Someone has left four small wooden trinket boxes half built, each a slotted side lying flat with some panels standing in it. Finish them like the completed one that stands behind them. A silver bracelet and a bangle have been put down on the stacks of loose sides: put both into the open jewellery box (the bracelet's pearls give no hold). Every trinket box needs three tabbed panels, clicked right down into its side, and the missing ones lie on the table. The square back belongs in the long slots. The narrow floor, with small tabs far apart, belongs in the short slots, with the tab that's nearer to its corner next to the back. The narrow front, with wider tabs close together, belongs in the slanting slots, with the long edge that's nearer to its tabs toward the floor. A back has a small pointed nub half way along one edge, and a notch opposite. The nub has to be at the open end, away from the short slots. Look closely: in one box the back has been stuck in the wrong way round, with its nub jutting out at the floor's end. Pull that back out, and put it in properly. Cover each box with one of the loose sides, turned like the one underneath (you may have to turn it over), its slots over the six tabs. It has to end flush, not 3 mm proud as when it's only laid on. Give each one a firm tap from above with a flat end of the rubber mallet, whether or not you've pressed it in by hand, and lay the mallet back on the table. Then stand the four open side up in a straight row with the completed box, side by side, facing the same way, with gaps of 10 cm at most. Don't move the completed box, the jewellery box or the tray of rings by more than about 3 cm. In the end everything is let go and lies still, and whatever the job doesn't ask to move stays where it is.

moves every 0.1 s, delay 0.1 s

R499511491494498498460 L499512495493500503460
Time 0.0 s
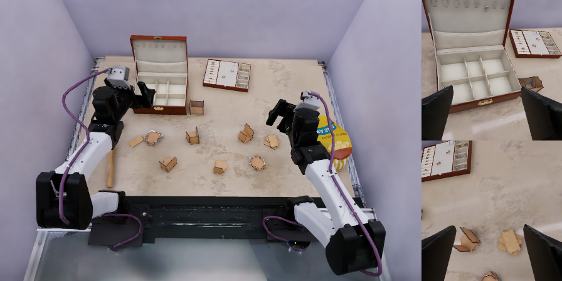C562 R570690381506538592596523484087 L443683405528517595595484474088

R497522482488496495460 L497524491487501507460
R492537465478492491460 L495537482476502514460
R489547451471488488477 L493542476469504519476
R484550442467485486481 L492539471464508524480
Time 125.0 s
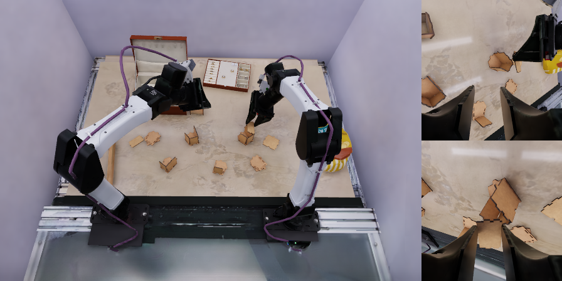C562 R543714386463593507591538486030 L501687388555563555582447478033

R446465515475550525490 L500509506502499503500
R447466515473547524490 L500509506502499503500
R448469514471545523490 L500509506502499503500
R454473511472539520490 L499509505502499503500
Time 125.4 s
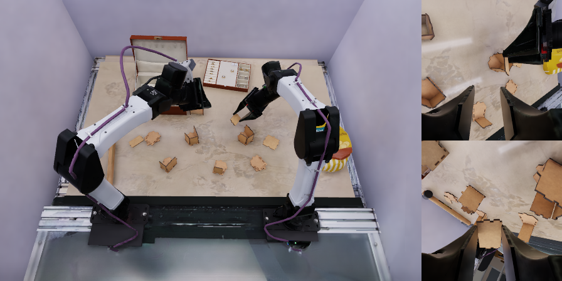C562 R530709390448585508564545438030 L501687388555562555582447478033

R459475508474533518490 L499508504
R467480504479525514490 L499504502
R473485500482519511490
R480488498486513508490
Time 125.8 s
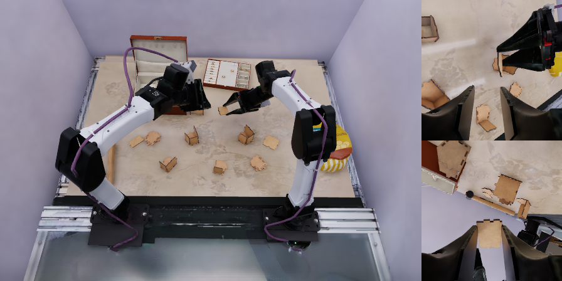C562 R520705393439578509534536413030 L500690389553563557584450478033

R484489497490509506490
R487491496493505505490
R489492494495503503490
R490492493496500503490
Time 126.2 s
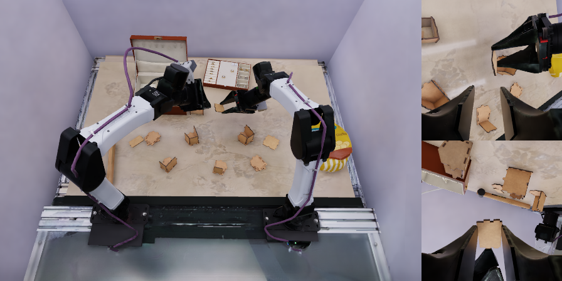C562 R517705394436576508522529407030 L500690389553563557584450478033

R491492493498499502490
R493492493
R493491493
R493491493
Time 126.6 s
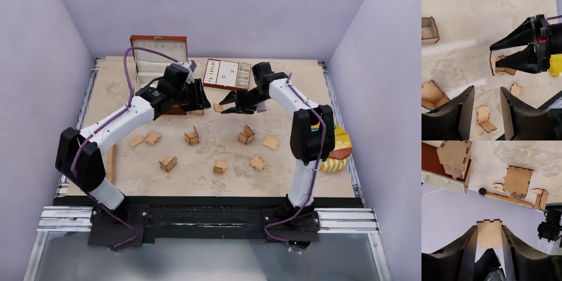C562 R516705394435576508521528406030 L500690389553563557584450478033

R494491494
R497492495
R500493497
R501493499
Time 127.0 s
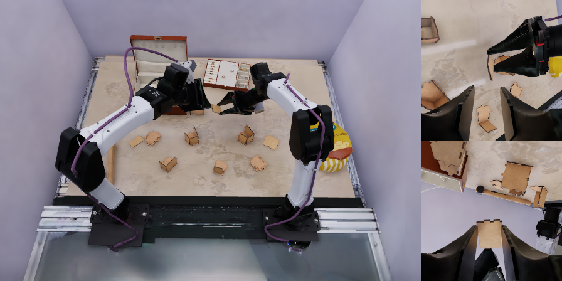C562 R514704393434575506522527406030 L500690389553563557584450478033

R501493499
R501493500
R500493501
R500493502
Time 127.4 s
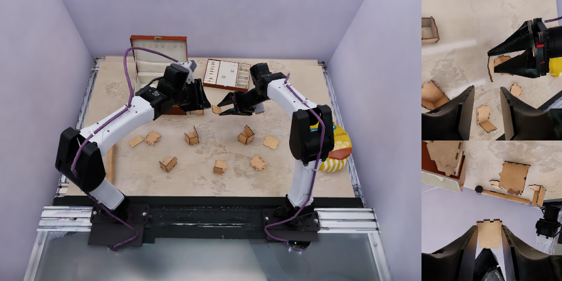C562 R514705392435576505522525406030 L500690389553563557584450478033

R500493502
R500493502
R500494502
R500497502
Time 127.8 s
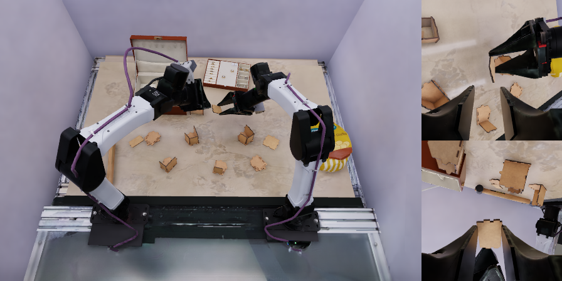C562 R514703392434575506522526406030 L500690389553563557584450478033

hold
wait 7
L501500500498498498500
L501500501497496497500
L503500502496494496500
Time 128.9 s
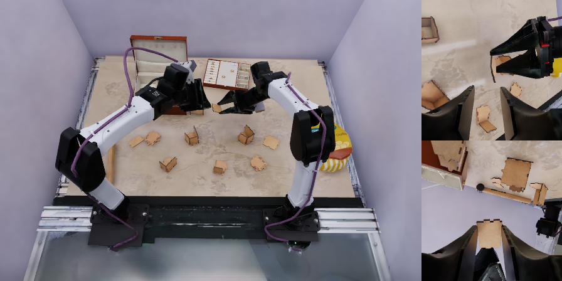C562 R514702392434575506522527406030 L501690389553563557584450478033

L503500502495493496500
L505501503494492496500
L505501504494492496500
L505502506494491496500
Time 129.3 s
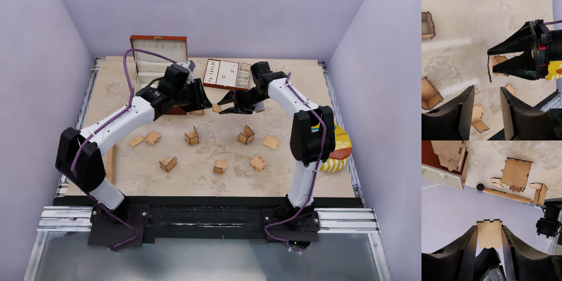C562 R514702392434575506522527406030 L502689389553563557582445484033

L506502507494491495500
L507503509494491496500
L508503510495492496500
L511505512497494497500
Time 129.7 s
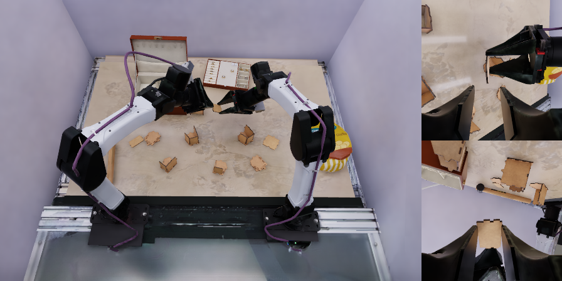C562 R514702392434575506522527406030 L503690389552564557581441493033

L512508513499496498500
L513511513500497499500
L514511514
L512507513
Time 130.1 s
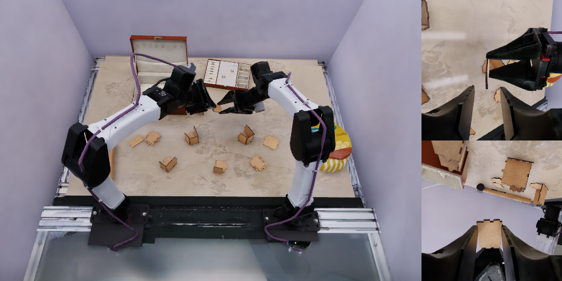C562 R514702392434575507522528406030 L505693390550566555581441498033

L509505512502499499500
L506502511
L505501510
L505500510
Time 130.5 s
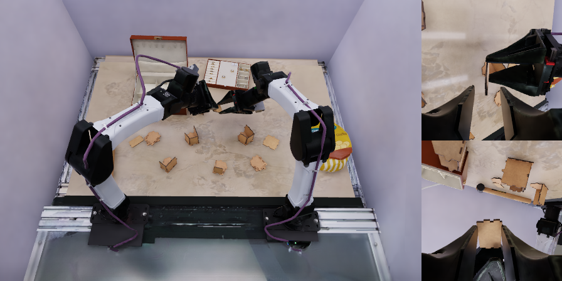C562 R514702393434575507522528406030 L507695391550566555581441498033

L504499510
L504498510
L504498509
L504498509
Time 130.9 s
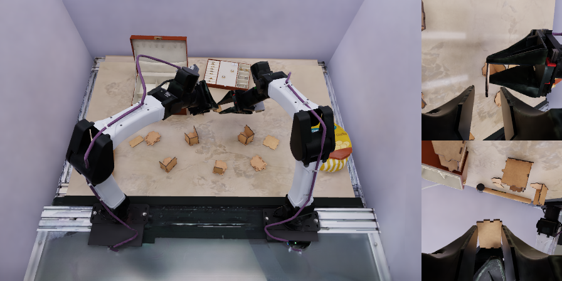C562 R514702393434575507522528406030 L507696391550566555581441498033

L502498506
L500498504
L499498502
hold
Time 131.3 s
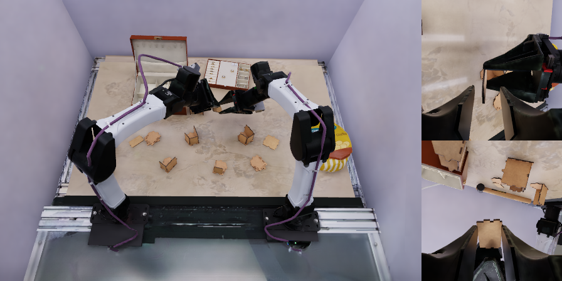C562 R514702393434575507522528406030 L508695393551565557580440497033

hold
L499500500500499500467
L499500500500499500467
L499500500500499500477
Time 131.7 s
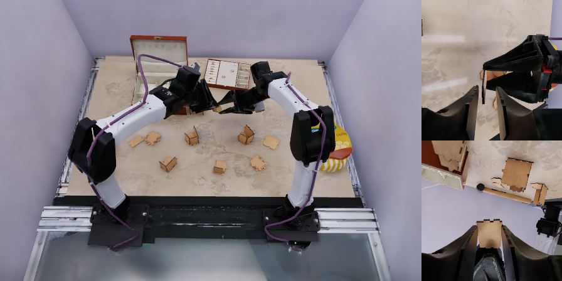C562 R514702393434575507522528406030 L508696393550565557580441498013

L502498499
L502498499
L502498499
L502498499
L501498499
L501498499
L501498500
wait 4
R500501500499500500539
R500501500499500500539
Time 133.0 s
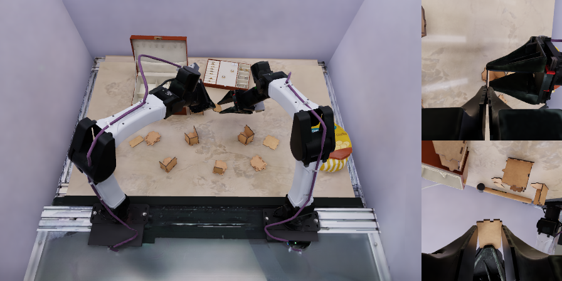C562 R514702393434575507522528406031 L508696393549566558581441499002

R500501500499500500537
R500500499499500500505 L499502497
L498504496
L497504496
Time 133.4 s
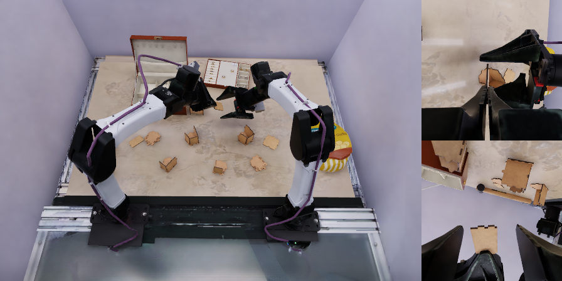C562 R514703393434575506522527406068 L509694394550563559580439497002

L497504496
L498504496
L497504496
L498504496
R500498501 L498503497
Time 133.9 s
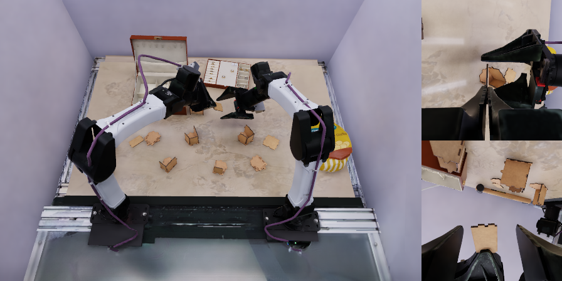C562 R514703392434575506522526406068 L508695394550564558580440498002

R500498500 L499501498
R500499499
R505494495499499500500 L499501498500501501499
R511490492498498499500 L498502498
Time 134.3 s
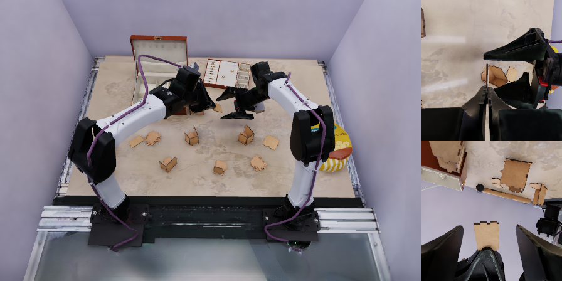C562 R514703392434575506522526406068 L508696393549565558580441499002

R521480489497499497500 L488508491498503508499
R529470488498499496500 L477513484497505514499
R521478481499497489500 L454519468495510525499
R508489471500495482500 L435522457493514533499
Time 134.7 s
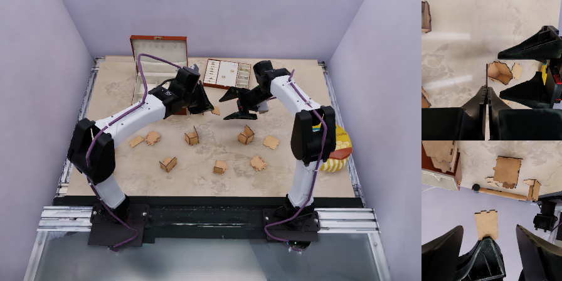C562 R518700390436577501523520405068 L505697391547569555584445498002

R488499453499490476500 L420523449491518537499
R473504441498486473500 L412526447489520540499
R469503443498486476500 L408529449487521540499
R473501451498489479500 L408530448485522539499
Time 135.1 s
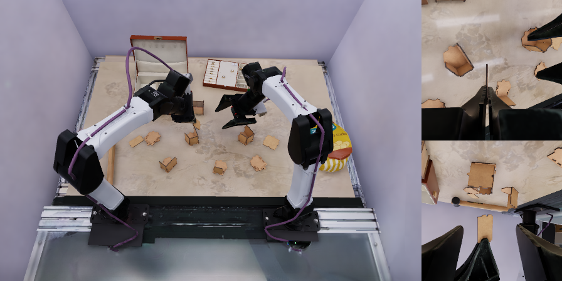C562 R513702377454588492538511408068 L487699377534583544594469484002

R482499464499493484500 L415528453485522534499
R487500473499495487500 L422524457485521530499
R493502482499497490500 L440524472490516522499
R495503486498498492500 L456527483493511516499
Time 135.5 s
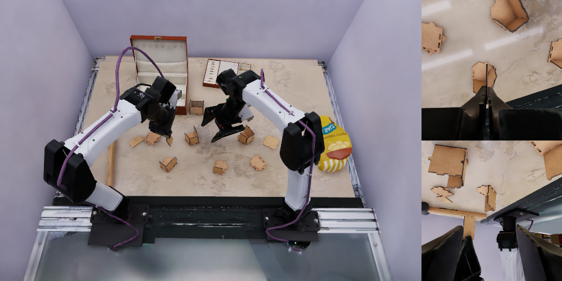C562 R503702365467593486549504413068 L466704365517594529595493469002

R496504491498499494500 L473535494497506510499
R497504493499499495500 L485540501499502506499
R499503496499500496500 L491537504500500504499
R501502498 L493531505501499503499
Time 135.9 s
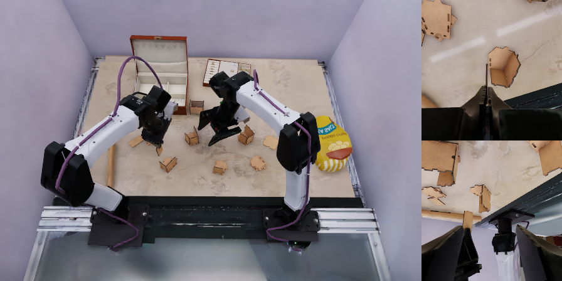C562 R501703362471594484552501415068 L458713360511597523592499462002

R502501499 L493523505500499503499
R503502500 L491519502499499504499
R503502500 L491514502499499504499
R503501500 L491512502499499504499
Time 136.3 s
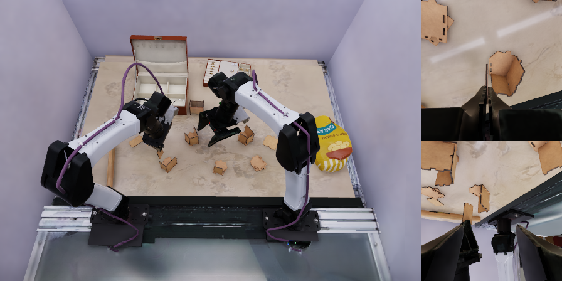C562 R501703362472595484552501415068 L458718359511597523592499462002

R502501500 L491511502499499504499
L491510503499499504499
L491510502498499504499
L491509502498499504499
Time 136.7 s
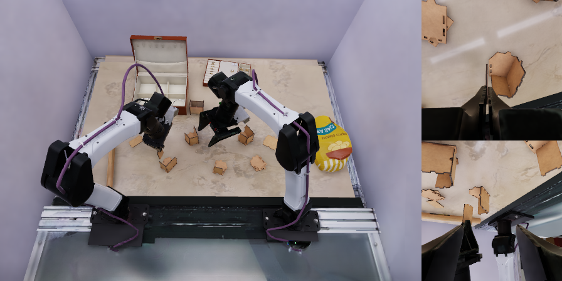C562 R501703362474595484551500414068 L458718360511597523592499462002

L492509501498499504499
L494507500498499503499
L497504500
hold
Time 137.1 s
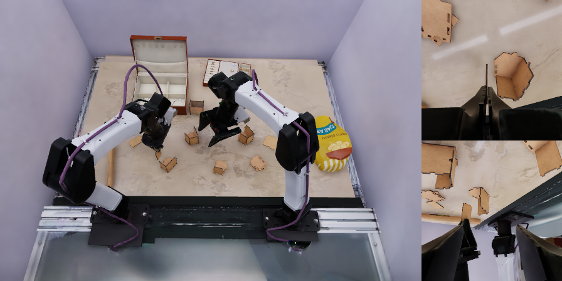C562 R502703362474595484551499414068 L456720360508597522593501463002

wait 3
L504501498501500500499
L507502496502499500499
L510504494
L511504492502500499499
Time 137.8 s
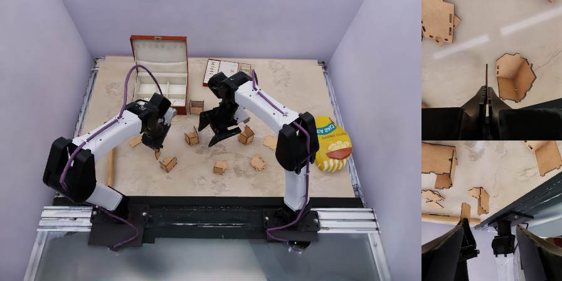C562 R501703362474595484551499414068 L456721360506597522593502463002

L512502492
L509500494
L508501495503499499499
L507502496503499499499
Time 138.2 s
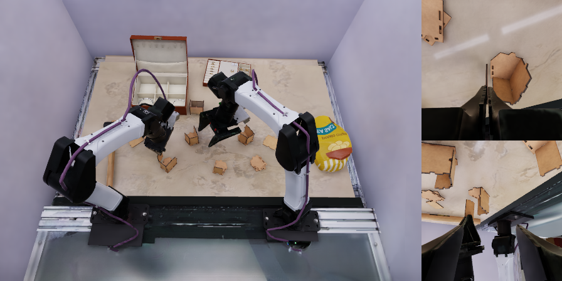C562 R501703362474595484551499414068 L458723358506597522593503462002

L506502496
L505501498
L504500499
L504499498
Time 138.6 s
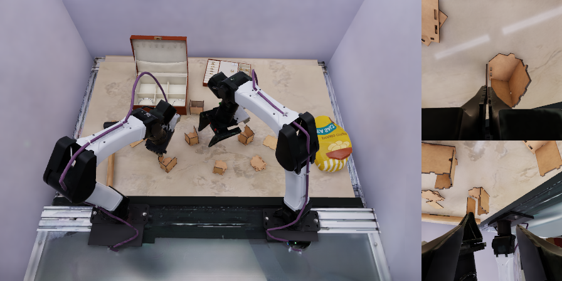C562 R501703362474595484551499414068 L458725357506597523593504462002

L504498498
L504496499
L504496499
L504496498
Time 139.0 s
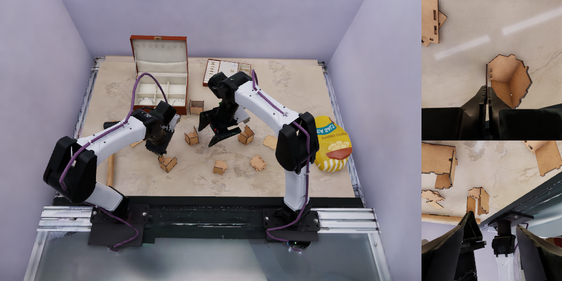C562 R501703362474595484551499414068 L458726357506597523593504462002

L504496498
L504496498
L503497499
hold
hold
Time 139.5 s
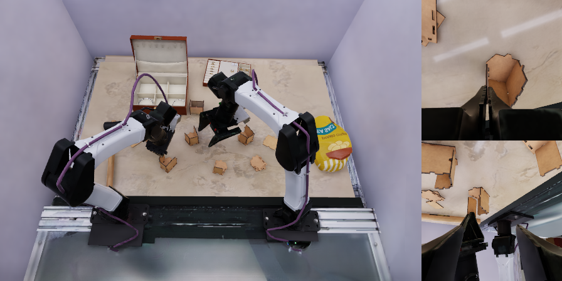C562 R501703362474595484551499414068 L459724357507597525593503463002

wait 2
L500501499
L500501498
L500502498499501499499
L500502498
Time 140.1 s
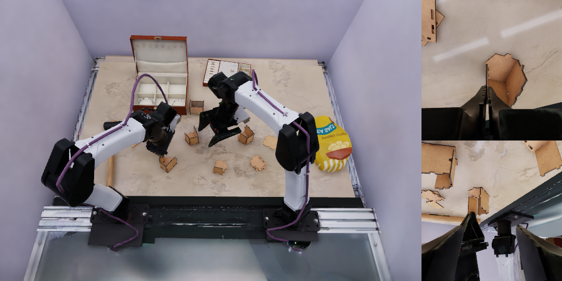C562 R501703362474595484551499414068 L459725356507597525593503463002

L500502499
L501502499
L501502500
L501503500
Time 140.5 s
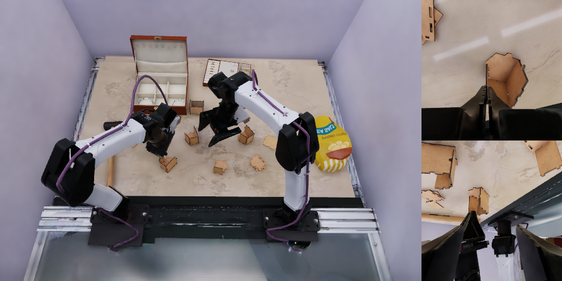C562 R501703362474595484551499414068 L459726356507597524593503463002

L501503500
L501503500
L501503500
L501503500
L501503500
L501503500
L501503500
L501503500
L500503500
L500503500
L494512492495500502499
L489521483491500506499
L482529473486500508499
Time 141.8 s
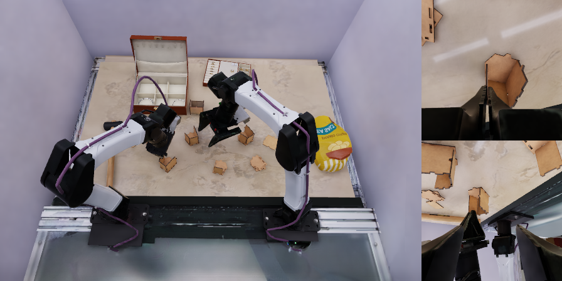C562 R501703362474595484551499414068 L459726356507597525593503463002

L476536464482500511499
L472542456478501514499
L466544449475500516499
L464545445473500517499
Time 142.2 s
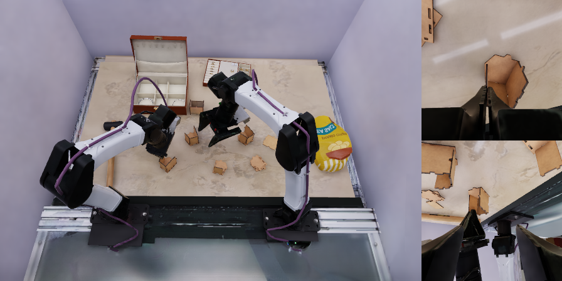C562 R501703362474595484551499414068 L459727356508596526593503463002

L461547440471501518499
L461547440471501518499
L462547441471501518499
L462547441471500518499
L462547441472500518499
L473535458479500513499
L484523475486501508499
L493505489493501504499
L503486504500501499499
L501486502
L500485501
L500489501
L501494501
L500496501
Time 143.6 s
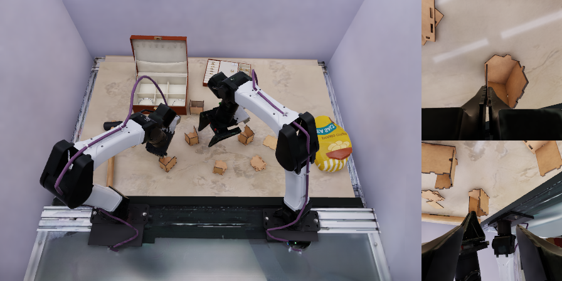C562 R501703362474595484551499414068 L459725356507596526593503463002

L500495501
L500496501
L500495501
L500495501
L500495501
L501495501
L502496501
L501498500
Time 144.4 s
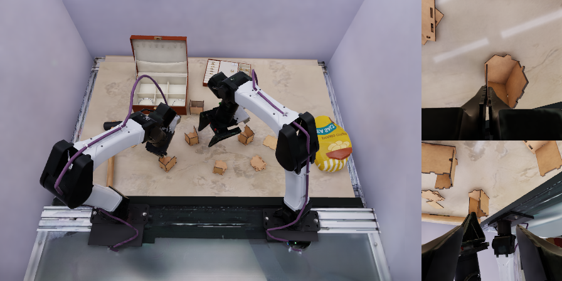C562 R501703362474595484551499414068 L459724356507596525593503462002

hold
hold
hold
hold
